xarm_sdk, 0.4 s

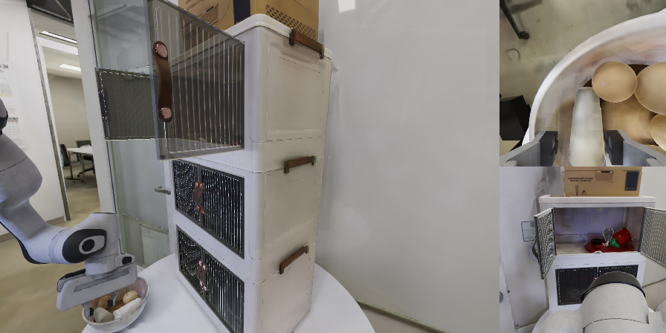R 367 302 72, -26 -18 -95, 95 -22 -22, 42. Camera 82 -322 629, 90 40 -20, 41 -91 1
arm.set_servo_cartesian([367.0, 301.7, 71.9, -166.9, 13.5, 80.1])
arm.set_gripper_position(455)

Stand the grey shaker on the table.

arm.set_servo_cartesian([371.8, 298.7, 53.7, -170.9, 11.9, 80.3])
arm.set_gripper_position(476)
